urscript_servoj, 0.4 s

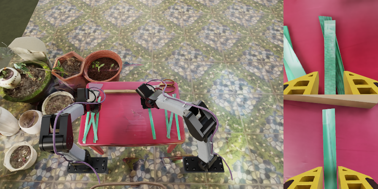R joints 44 116 80 -35 12 35, 347 -25 55, 38 7 -92, 13 -99 -3, 13. L joints 3 95 42 -11 7 13, 345 305 24, 45 -10 -89, -22 -98 0, 26. Camera -92 9 995, 47 1 -88, -1 -100 -1
servoj([0.7675, 2.0229, 1.4025, -0.6091, 0.2177, 0.6043]) # right
rq_move(218) # right
servoj([0.0446, 1.6515, 0.7357, -0.1870, 0.1231, 0.2346]) # left
rq_move(185) # left

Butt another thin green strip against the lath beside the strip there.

servoj([0.8775, 2.1836, 1.6546, -0.7004, 0.2849, 0.8186]) # right
rq_move(255) # right
servoj([0.0477, 1.7045, 0.7640, -0.1906, 0.1219, 0.2485]) # left
rq_move(188) # left
